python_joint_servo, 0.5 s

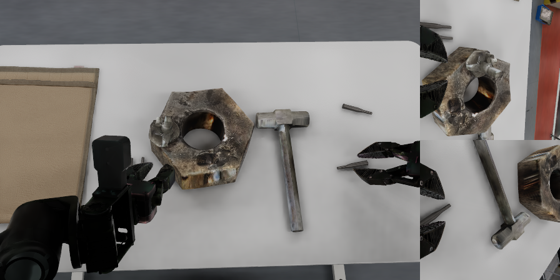R joints -18 -58 26 -71 -22 1 62, 462 -367 49, 30 64 -71, 91 -42 0, 34. L joints -23 50 -48 -132 91 26 64, 423 81 137, 68 -22 -70, -14 -97 17, 28. Camera 149 -4 864, 42 -3 -91, -2 -100 2
right.servo_j([-0.315, -1.006, 0.461, -1.240, -0.383, 0.014, 1.075])
right.gripper.move(0.034)
left.servo_j([-0.396, 0.873, -0.840, -2.307, 1.595, 0.452, 1.111])
left.gripper.move(0.028)

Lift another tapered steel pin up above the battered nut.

right.servo_j([-0.335, -0.970, 0.478, -1.192, -0.358, -0.011, 1.074])
right.gripper.move(0.033)
left.servo_j([-0.386, 0.869, -0.829, -2.307, 1.592, 0.457, 1.110])
